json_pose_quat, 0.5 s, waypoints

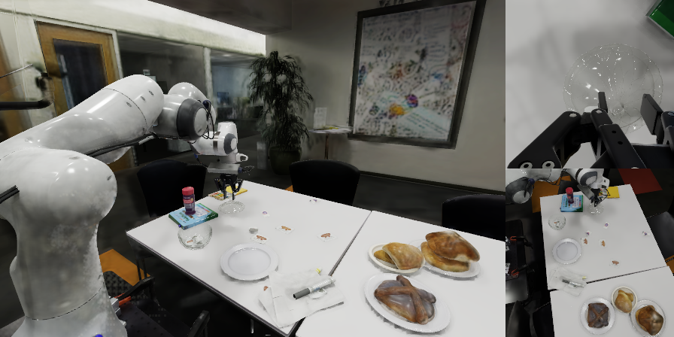R 722 256 66, -3 -1 -100, -32 95 0, 40. Camera -99 -463 534, 78 55 -29, 57 -82 -3
{"arm": {"position": [0.722, 0.256, 0.066], "rotation": [0.016, 0.163, -0.987, 0.001], "gripper": 0.040}}

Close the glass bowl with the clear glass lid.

{"arm": {"position": [0.732, 0.257, 0.057], "rotation": [0.000, 0.170, -0.985, 0.003]}}
